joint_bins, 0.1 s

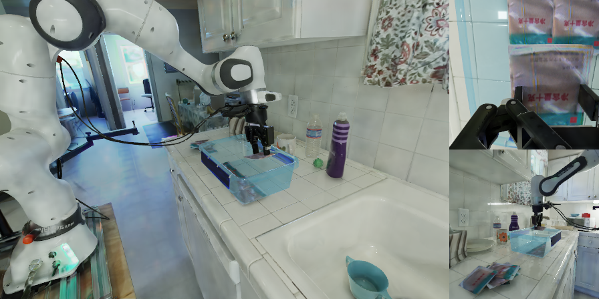R joints -26 19 16 -105 -20 124 7, 620 -160 124, -1 -20 -98, 10 97 -20, 64. Camera 156 -695 438, 47 79 -38, 84 -53 -7

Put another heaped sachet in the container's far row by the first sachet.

128 133 127 130 126 131 130 158
